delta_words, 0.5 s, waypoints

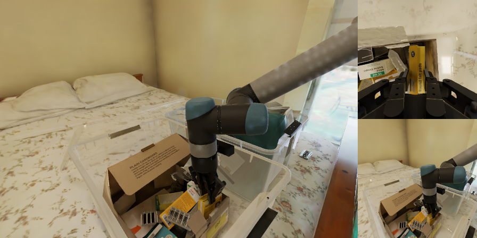R 84 438 385, 12 99 -10, 60 -15 -79, 23. Camera 561, 0 42 91, 100 1 0

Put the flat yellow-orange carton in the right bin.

R left 14 up 198 away 19 tipaway 0 close 1
